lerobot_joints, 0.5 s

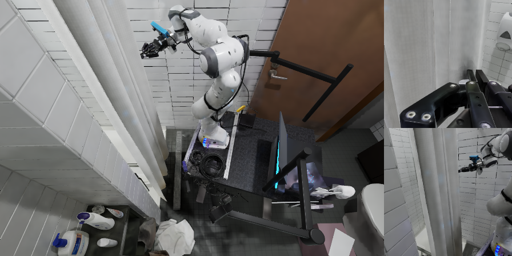R joints -46 -20 -2 -132 74 83 63, 450 -100 505, 55 81 -19, 83 -56 1, 5. Camera -79 699 1120, 16 -55 -82, -96 -27 0
{"j1.pos": -45.9, "j2.pos": -19.5, "j3.pos": -1.8, "j4.pos": -132.3, "j5.pos": 73.9, "j6.pos": 82.7, "j7.pos": 63.5, "grip.pos": 6}

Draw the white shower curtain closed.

{"j1.pos": -48.7, "j2.pos": -13.2, "j3.pos": -4.3, "j4.pos": -126.4, "j5.pos": 76.4, "j6.pos": 89.1, "j7.pos": 65.2, "grip.pos": 0}
